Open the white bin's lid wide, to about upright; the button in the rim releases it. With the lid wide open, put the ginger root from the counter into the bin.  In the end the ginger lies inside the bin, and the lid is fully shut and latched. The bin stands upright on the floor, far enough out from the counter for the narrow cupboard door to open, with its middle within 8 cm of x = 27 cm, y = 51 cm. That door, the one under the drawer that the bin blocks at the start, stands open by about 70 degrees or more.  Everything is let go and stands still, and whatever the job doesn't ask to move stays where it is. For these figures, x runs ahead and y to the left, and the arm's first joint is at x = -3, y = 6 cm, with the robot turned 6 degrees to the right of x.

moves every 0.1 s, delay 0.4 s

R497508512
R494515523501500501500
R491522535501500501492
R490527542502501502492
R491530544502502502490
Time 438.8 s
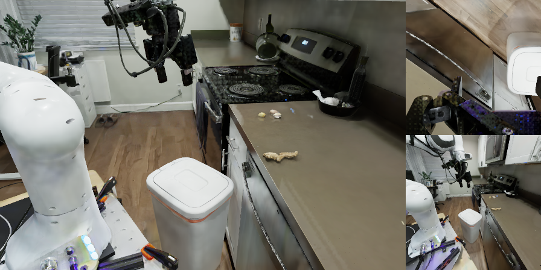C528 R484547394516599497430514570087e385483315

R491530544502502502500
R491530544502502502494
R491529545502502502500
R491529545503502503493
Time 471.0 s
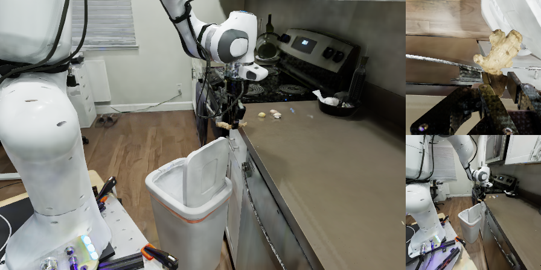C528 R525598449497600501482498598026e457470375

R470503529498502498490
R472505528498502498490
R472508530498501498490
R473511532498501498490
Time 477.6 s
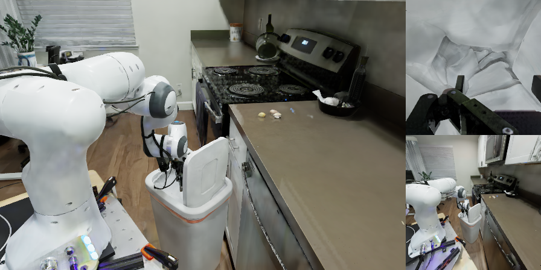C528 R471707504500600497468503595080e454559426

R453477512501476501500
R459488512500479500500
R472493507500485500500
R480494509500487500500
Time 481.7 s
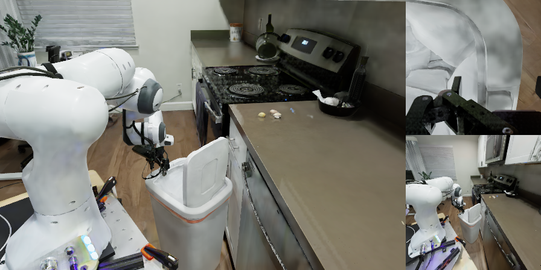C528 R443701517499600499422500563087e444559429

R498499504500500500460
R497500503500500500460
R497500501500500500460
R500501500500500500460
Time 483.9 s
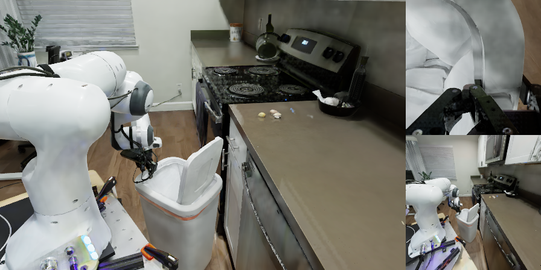C528 R426704516500600500414500551043e436561430

R452490468500490500490
R453490467500491501490
R454490466499491501490
R456490465499491501490
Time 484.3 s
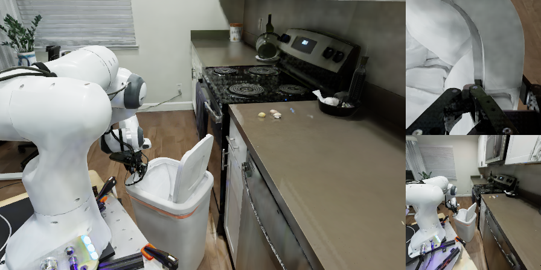C528 R414704512500600500409500541043e430557431

R456490465500491500490
R456490464500491500490
R456490463500491500490
R456490462500491500490
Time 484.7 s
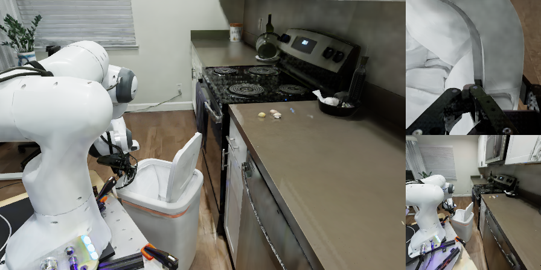C528 R401704506500600500405500531043e424553431

R457490461500491501490
R458490460500490501490
R459490460500490501490
R461490461500491501490
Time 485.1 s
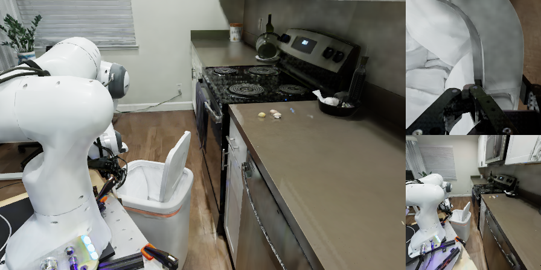C528 R389704499500600500402500521043e418551431

R469490467500493501490
R474490470500495501490
R478491472500497501490
R480492474501498501490
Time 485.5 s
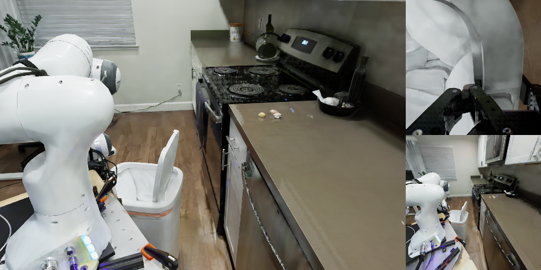C528 R377704491500600500400500508043e411548430

R482492476501498501490
R483493477
R484494478
R485494478
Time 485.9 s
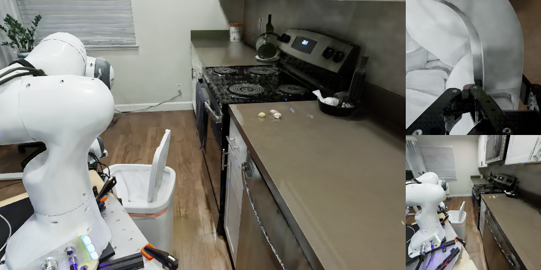C528 R371704486500600499400501503043e408547429

R486495478
R485496478
R486497479
R488497480
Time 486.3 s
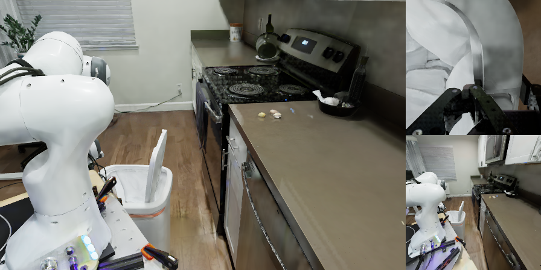C528 R368704484501600500400501500043e405547429

R490497481
R492497482
R492497482
R493497483
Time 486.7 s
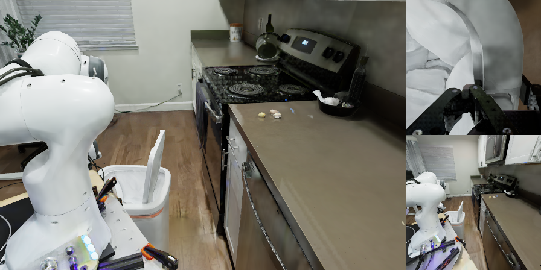C528 R366704483501600500400501500043e404546428

R495497486
R498497490
R501497495
R503497500
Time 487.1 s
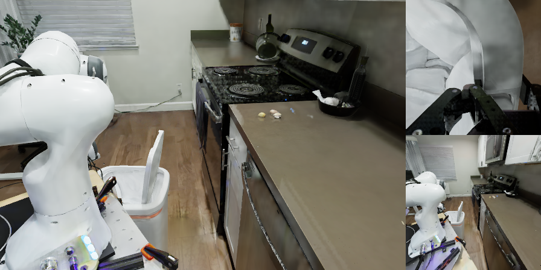C528 R365704481500600501400500499043e403546428

R503497503
R503497504
R503497504
R503497504
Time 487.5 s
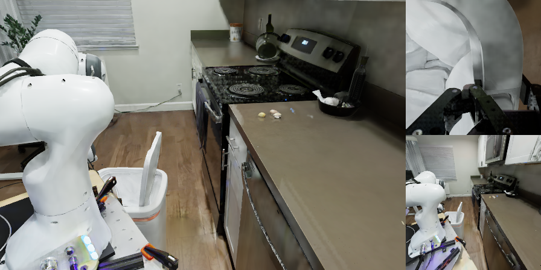C528 R363704477500600500400500500043e403545428

R503497504
R502497504
R501497503
R500498502
R500498501
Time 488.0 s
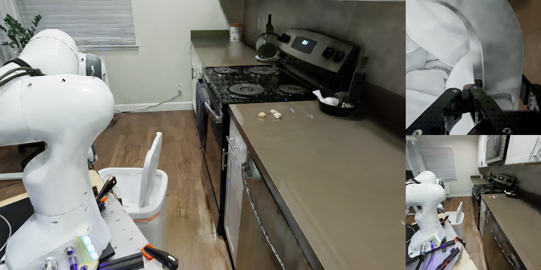C528 R364704477500600500400500502043e403545428

R500498501
R500498501
R500498501
R500498501
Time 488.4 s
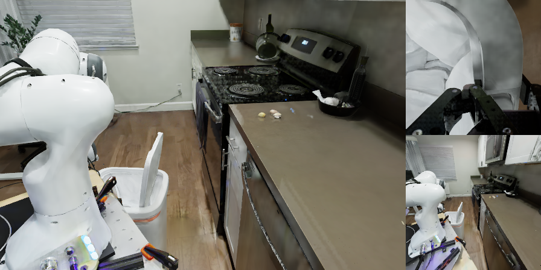C528 R364703478499600500400499502043e404544428

R500498501
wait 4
R499499501500499499534
R499499501500500499534
R499499502500500499534
R501501500500500499528
R501507496500500500519
R501511493499500500510
R500512494
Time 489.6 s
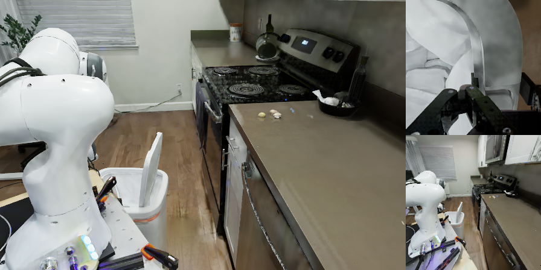C528 R364702479500600500400500501054e403544428

R499510498
R498508502
R498505504
R497503507
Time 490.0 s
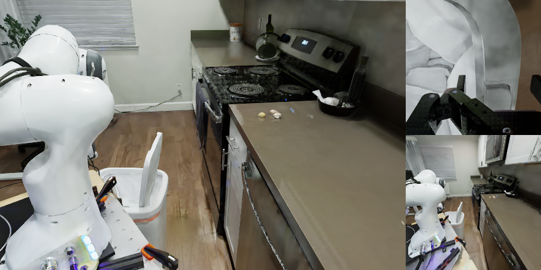C528 R364701478501600499400501501078e403542428

R497502506
R498501505
R498501502
R500481501498503506500
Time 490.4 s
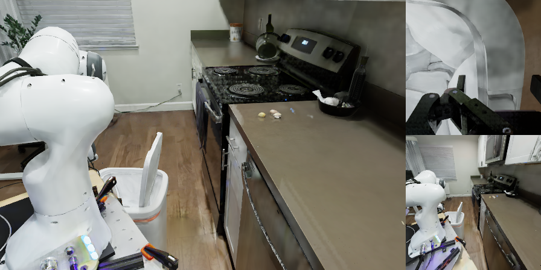C528 R365702477501600498400501501078e403543428

R502461500495506511500
R511442499493507514495
R522427497492507514495
R540421493493505511484
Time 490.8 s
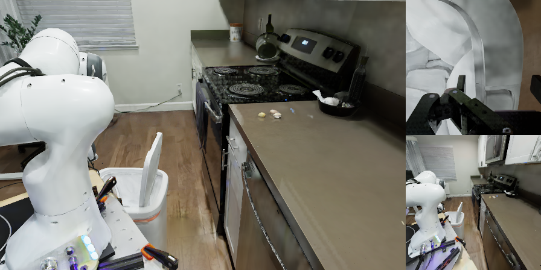C528 R364703478500600499400500501078e404543428

R534438486494502506489
R540440480494501503490
R542440477494500502488
R548435479494500502489
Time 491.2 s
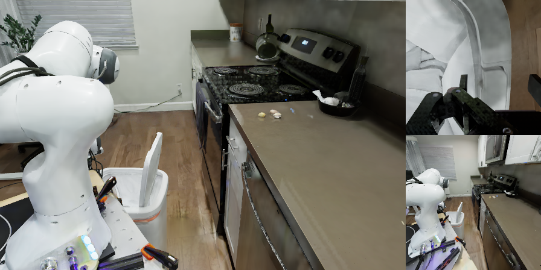C528 R365692482488599497401488509073e415537431

R556429481495500502479
R544443482496500501489
R545442480496500501490
R545442479495500501489
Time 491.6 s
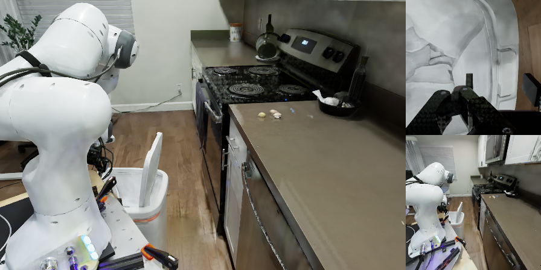C528 R378676483482598495402483512052e431523429

R549436480495500501489
R556431483495500501481
R543445482496499500490
R544445481496499500491
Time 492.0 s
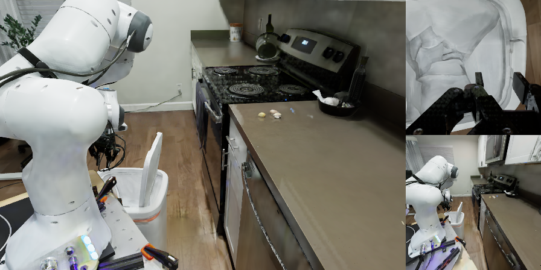C528 R390663484480598494403481513039e442512425

R544445480496499501490
R549440482496500502490
R555443483496500501486e514457456
R558448483496500500494e510461458
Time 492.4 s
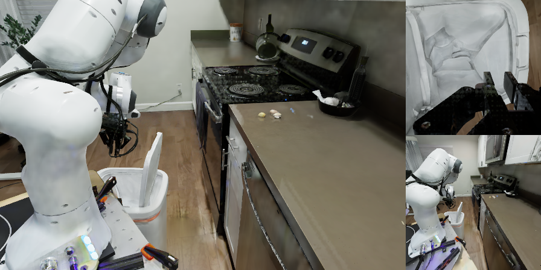C528 R404648485477597493403478515019e453501416

R554460481497499499493
R548468481497499499500
R545477481497499500500
R545483482497499500500
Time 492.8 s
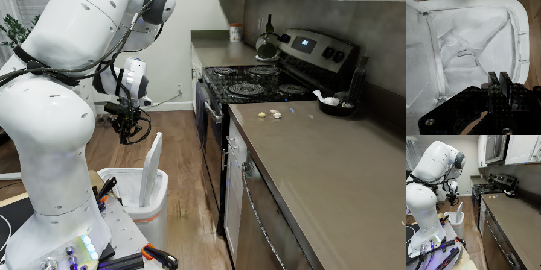C528 R418634485474596491404475516005e460493407

R546487484497499500500
R547489486497500500500
R548490488
R549491490497500501499
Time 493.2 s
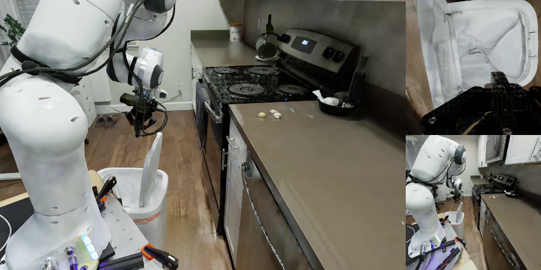C528 R433627484473596490405475517001e463488400

R549493490497499501499
R549495492497499501499
R541508493
R533519494497500502499
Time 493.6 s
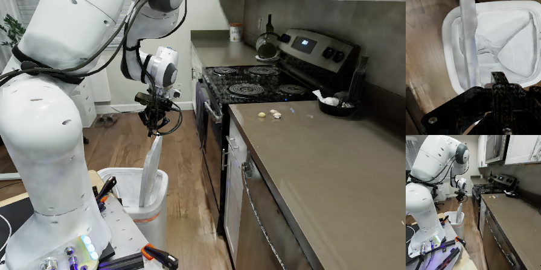C528 R447625482473596490405475518001e467487397

R516533495497500502499
R503541496
R488540500
R477537504
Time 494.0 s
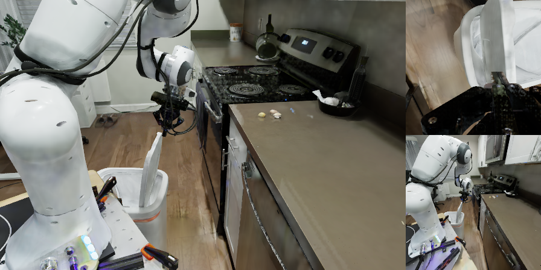C528 R461625481473596490405475518001e471489395

R467523508500499497499
R463511510500500496499
R461501510500501495499
R461496508501503494499
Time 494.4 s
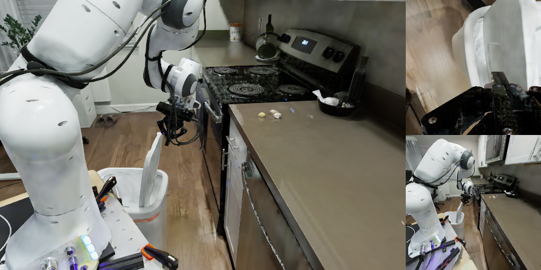C528 R461636480469594487406471519001e475495399

R459495505501504493499e472486509
R457495502502506492499e470483508
R457496498502507491499
R458496495502507491499
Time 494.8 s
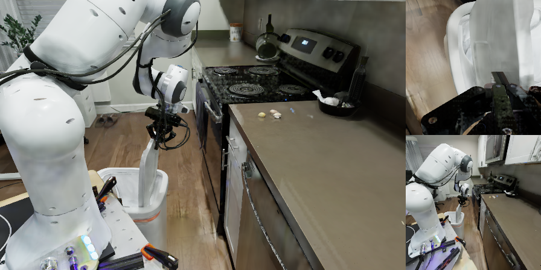C528 R449641483469594488406471518001e472499404

R460498493502508491499
R462500493502508491499
R464505492502508490499
R464508492502507490499
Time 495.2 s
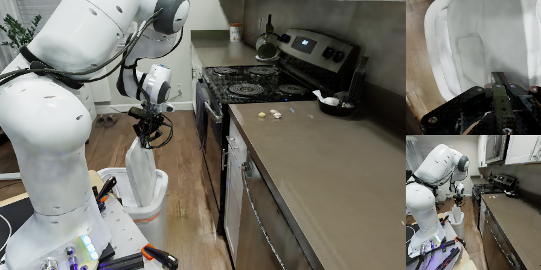C528 R434642487471595491406474522001e465498409

R465512493502507490499
R466516493503508491499
R468520494503508491499
R469525495503508492499
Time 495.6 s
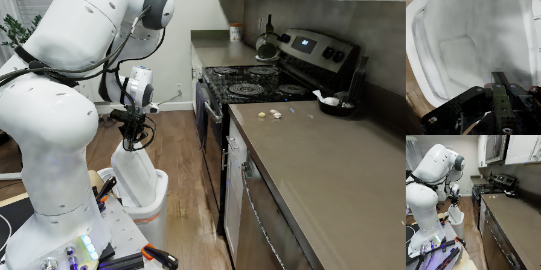C528 R420644488476597495406478528001e456498413

R470530496503508493499
R471533497503508493499
R474537500503508493499
R475539502503508493499
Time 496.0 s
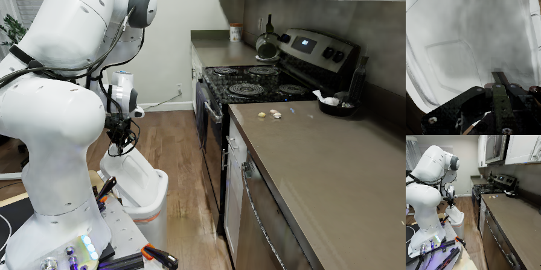C528 R408650487483599498407485534001e445499418

R478542503504508494499
R480544504504508494499
R483546503503507494499
R485547504503506495499
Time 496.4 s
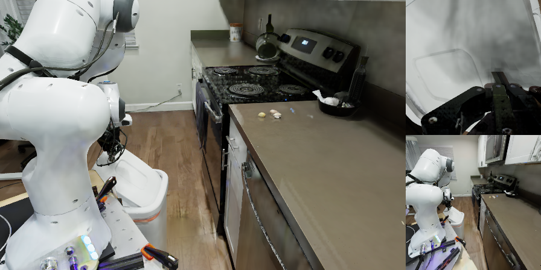C528 R399659486489599501409490540001e432504422

R486547504502505497499
R488544504502503498499
R492535504501503499499
R494530504
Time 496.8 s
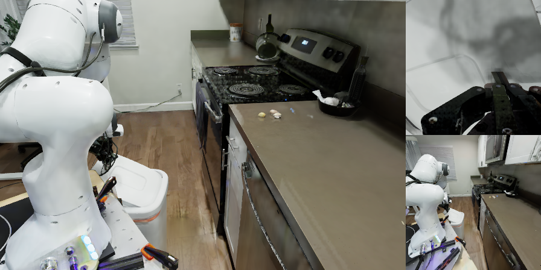C528 R392672486495600504411494546001e420513426

R494524504
R494520504
R495516503
R495514502
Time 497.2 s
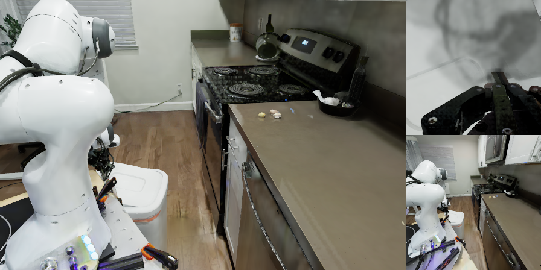C528 R388684486497600505412495547001e413523428

R496512501
R496511500
R496510500
R496510499
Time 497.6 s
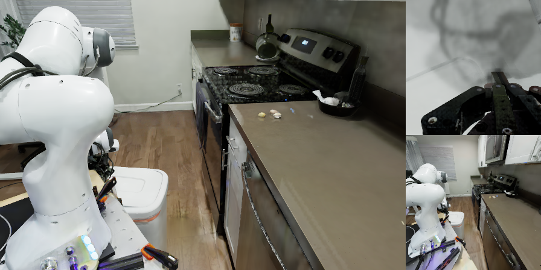C528 R386689486497600505412495547001e412529429

R497510499
R498508499
R499508497
R499508497
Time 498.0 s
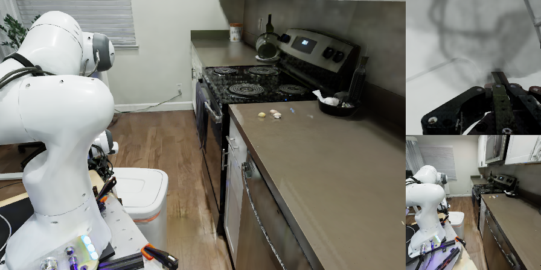C528 R385692487498600506412495547001e411532430

R499508497
R499508496
R499508496
R500508496
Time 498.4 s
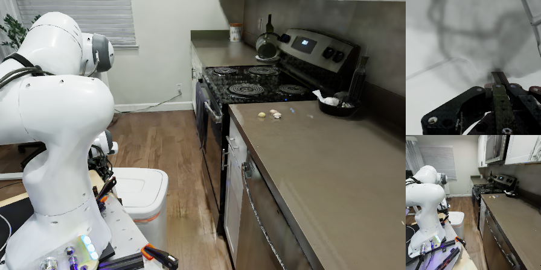C528 R385692487498600506412495547001e410533430

R500508496
R500508496
R500508496
R500508496
R500508496
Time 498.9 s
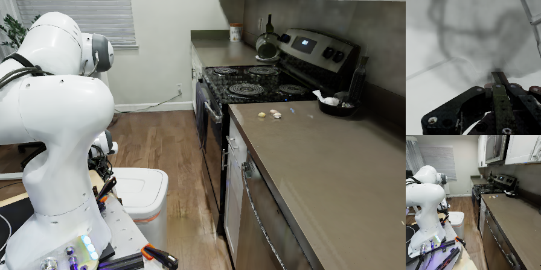C528 R385692487498600506412495548001e410532429

R500508496
R506485498
R513461499501503500499
R527448503501504499499
R540438504501505498499
R549444502500506497514
R553455498500506497506
R553468494499506497508
R551477493499505497500
R549482495499505497507
